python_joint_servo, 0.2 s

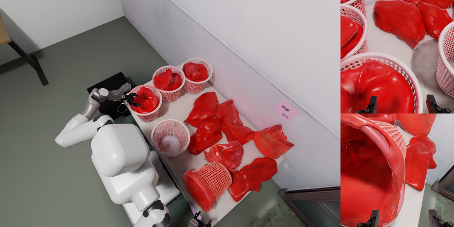R joints -54 12 34 -90 -1 -36 29, 191 -429 346, 89 13 -43, 29 -89 34, 70. L joints 58 24 -57 -121 -25 21 -56, 259 445 525, 75 -30 -60, -39 -92 -3, 70. Camera 77 -215 1576, 26 37 -89, 81 -58 0
right.servo_j([-0.939, 0.203, 0.585, -1.563, -0.010, -0.624, 0.502])
right.gripper.move(0.070)
left.servo_j([1.012, 0.424, -1.003, -2.104, -0.432, 0.373, -0.974])
left.gripper.move(0.070)

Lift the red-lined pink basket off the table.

right.servo_j([-0.937, 0.204, 0.583, -1.559, -0.011, -0.624, 0.502])
